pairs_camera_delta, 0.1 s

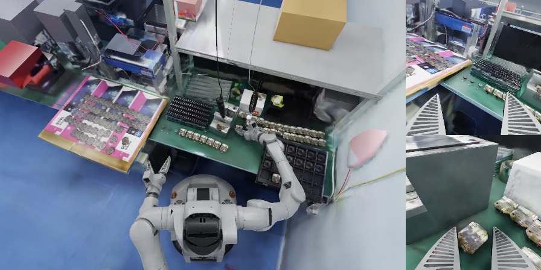R 268 -54 1576, -40 -29 87, 85 -48 23, 66. L -259 152 1306, 1 -67 74, 95 -23 -22, 119. Camera 1406, -1 -46 -89

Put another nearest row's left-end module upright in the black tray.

R: position x=-3 y=+4 z=+2 rotation rx=+0.0 ry=-0.2 rz=-0.4 grip=-4
